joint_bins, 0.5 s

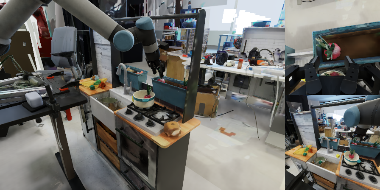R joints -218 -37 74 -144 -71 -29, 780 -328 209, 43 8 -90, -7 -99 -12, 52. Camera 154 -957 451, 58 71 -39, 77 -63 0

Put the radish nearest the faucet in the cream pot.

128 128 127 130 128 127 157
